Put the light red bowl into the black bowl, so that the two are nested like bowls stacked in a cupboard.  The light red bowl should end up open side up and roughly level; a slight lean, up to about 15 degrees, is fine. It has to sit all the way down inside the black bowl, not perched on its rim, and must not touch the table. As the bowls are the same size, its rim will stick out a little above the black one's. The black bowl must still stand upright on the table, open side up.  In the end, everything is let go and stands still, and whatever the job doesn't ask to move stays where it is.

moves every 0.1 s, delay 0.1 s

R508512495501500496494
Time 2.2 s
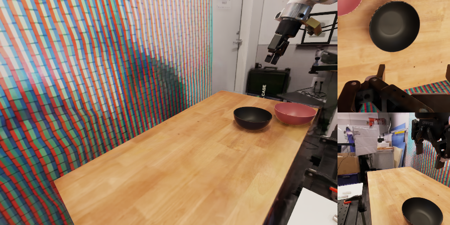C525 R602539435465594498431473433083e660431332

R516524490502501493494
R523534486504501489500
R520529489504502491500
R520529488504502490495
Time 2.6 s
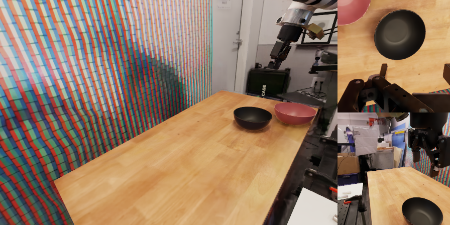C525 R606545432471596498430478432077e659431331

R522530488505502489495
R525534488505502488500
R519527490504502491500
R519529491504502491494
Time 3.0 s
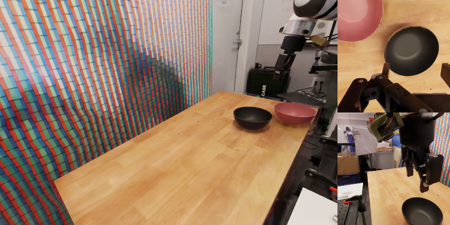C525 R612555428481598501427487433072e659431331

R520532492505502489494
R523538492506502488500
R517531493504502490500
R516533494504502490495
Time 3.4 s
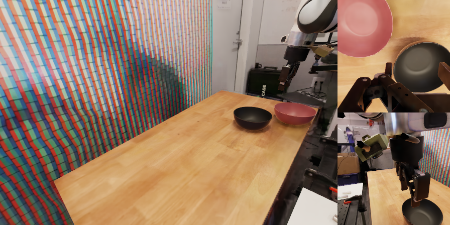C525 R617565425491599505425496434066e657431333

R517535497505502490495
R518538497505502489500
R515533497504501491500
R511530499503501492494
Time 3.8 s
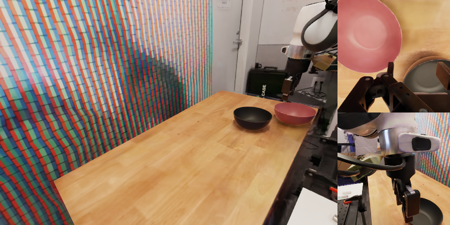C525 R623575423501600508425506435061e653431338

R508526503503501493494
R506523504503501494495
R505521505503501495500
R504518505503501496500
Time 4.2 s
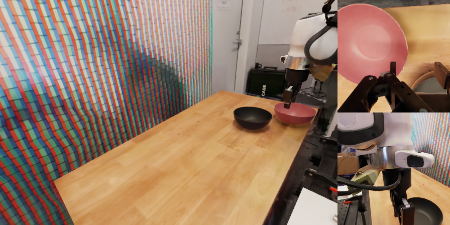C525 R625583422509599510425513435054e649433344

R503514506503501496500
R502511507502501497500
R502510508502501497500
R503509509502501497500
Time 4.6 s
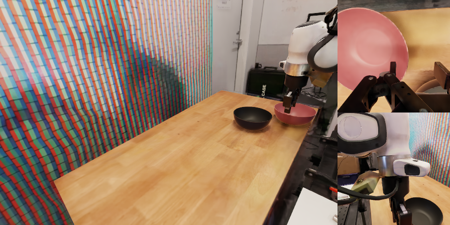C525 R626587421512599511425516436054e646434348

R503509509503501497500
R502507509502500498500
R501505508
R500502508
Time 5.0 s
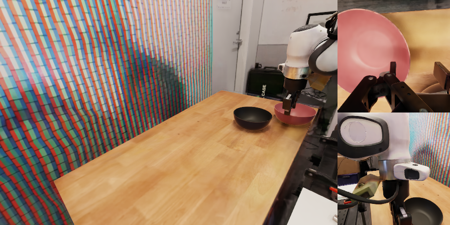C525 R627590421515598511425518436054e644435350

R500500508
R500499507
R500499507
R500500506
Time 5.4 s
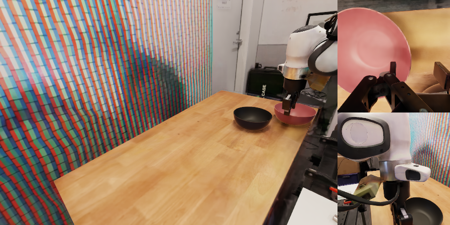C525 R627590422515598512425519436054e644435351

R500501504
R500501502
hold
hold
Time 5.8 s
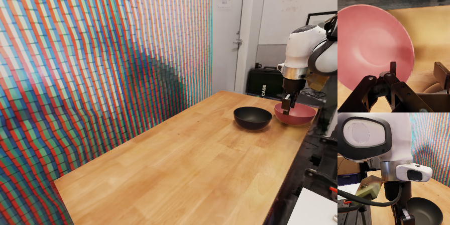C525 R627590423515598512425520436054e644436352

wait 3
R501505500
R501509500
R501512501
R501514501
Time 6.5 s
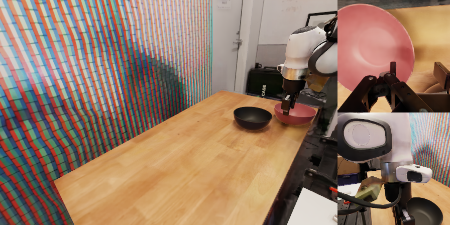C525 R627591423515598513425520436054e643436353

R501513501
R501512502
R501511502
R501509502
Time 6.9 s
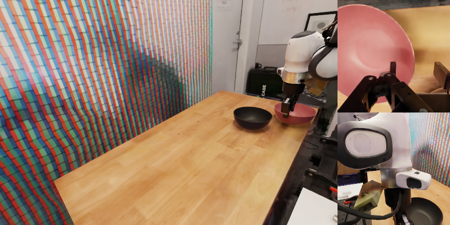C525 R628595423515598513425520436054e641438356

R501507502
R500505502500500500460
R500503501500500500460
R500501501500500500460
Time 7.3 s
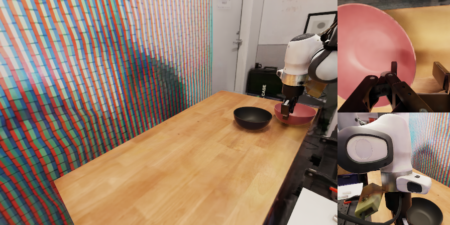C525 R628597423515598512425520436047e640439358

R500500501501500500460
R500500501501500500467
R500500500500501500476
R500500499500501500485
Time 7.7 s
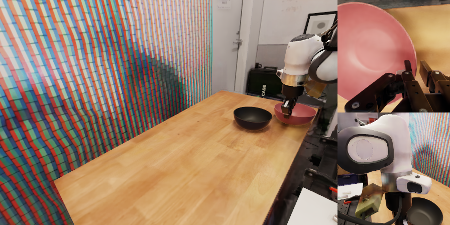C525 R628597424515598513426520436011e639439358

R500500499500500500495
hold
hold
hold
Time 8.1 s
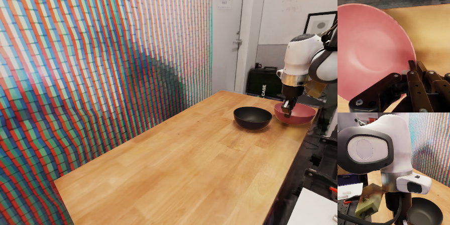C525 R628597424515598513425520437004e640439357

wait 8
R492480498
R484460498
R470444496
R460434495
R455440493
R455451492
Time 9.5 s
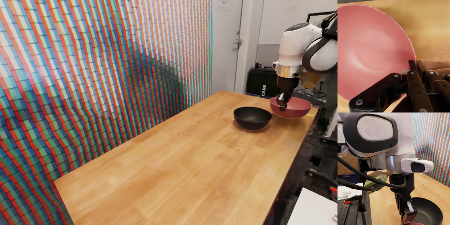C525 R619585424515598514425521437004e643435349

R458463491
R458475492
R456482493497501499497
R455486494497502499497
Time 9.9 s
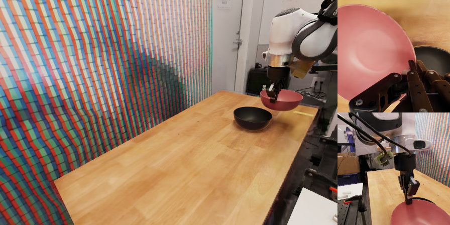C525 R606575422514598515427521435004e645433342

R452492495497503499497
R451498496498503499497
R453502496497503499497
R465503497497503499497
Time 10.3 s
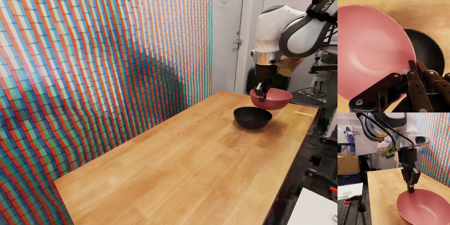C525 R592573421514598516427521435004e641433342

R470505498497503499497
R475505499497503499497
R477505499497503499497
R478504498497503499497
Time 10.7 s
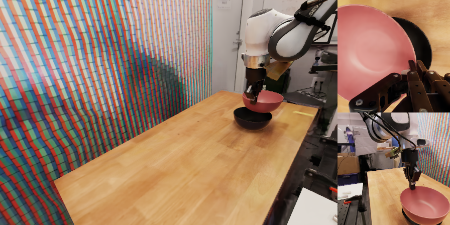C525 R584575420514598516427521436004e636435345

R481503497497502499497
R483502497497502499497
R485501497497503500497
R486501497497503500497
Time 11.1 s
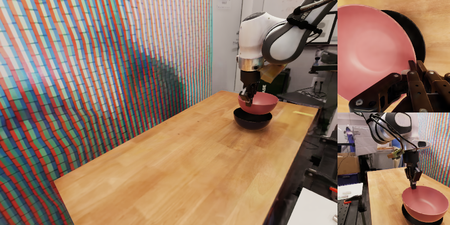C525 R579577420515598516427521435004e633437347

R486500497497503500497
R487500497497503499497
R489499497497502499497
R492499496497502499497
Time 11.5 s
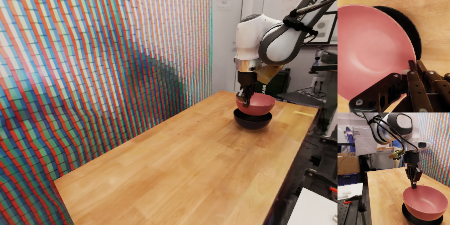C525 R576578420514598515427521436003e631437348

R494498496497502499497
R496497496497503500497
R496497497497503500497
R496497497497503500497
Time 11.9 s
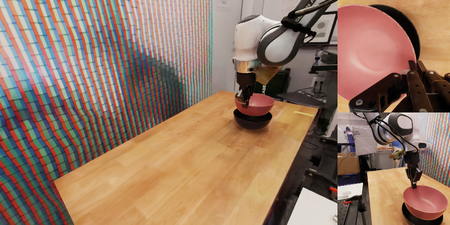C525 R576578420515598515426521436003e630438348

R497497498
R498498499
hold
hold
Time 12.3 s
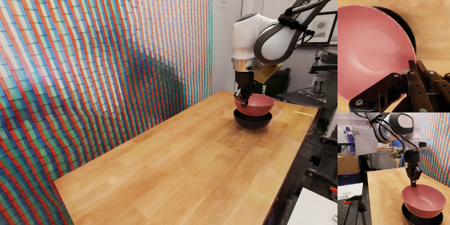C525 R574577419515598513425520437003e630438348

R502501501
hold
hold
hold
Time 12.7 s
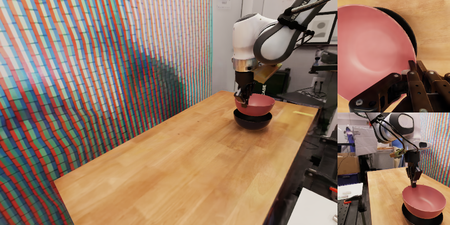C525 R575577420515598512425520437003e630438348

hold
hold
R499512500
R500522500
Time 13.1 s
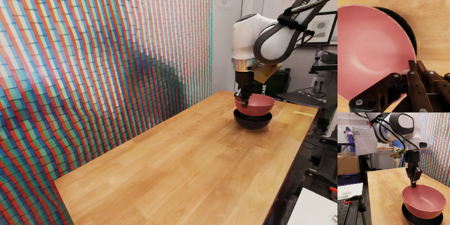C525 R575577420515598512425520437003e630438349

R499529500
R498531501
R498524502
R498519504
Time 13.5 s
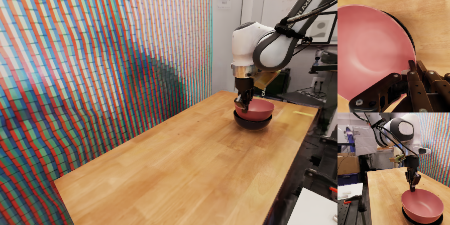C525 R575584418516598510426519436003e627440351

R498515505503501501497
R498512506503501501497
R499512506504501501497
R499512506504501501497
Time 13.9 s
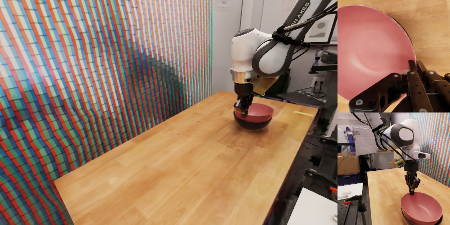C525 R575589418516598510426518435003e624442354

R500512506504501501497
R500512506504501500497
R500509506504501500497
R499506506504501500497
